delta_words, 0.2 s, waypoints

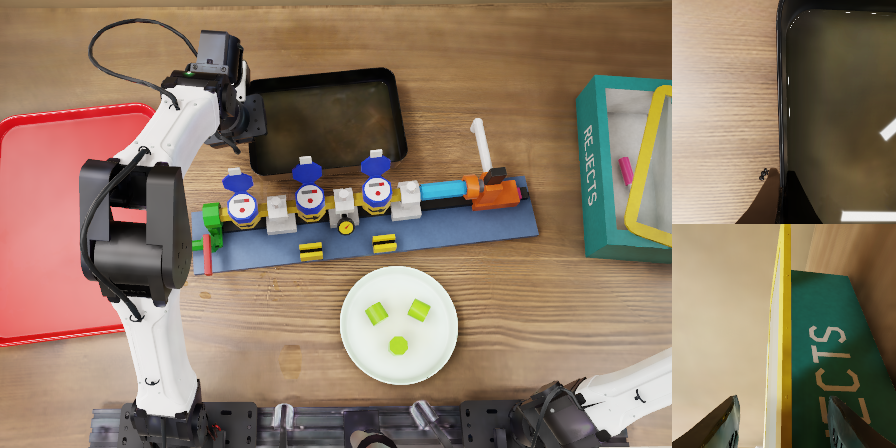R 590 825 359, -34 10 94, 15 99 -5, 43. L -148 867 455, 14 95 29, 98 -18 12, 3. Camera 906, 0 95 31, 100 0 0

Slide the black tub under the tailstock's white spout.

R right 6 up 3 away 4 tipaway 0 open 1 L right 29 up 10 away 8 tipaway 1 ccw 1 tipright 2 close 3
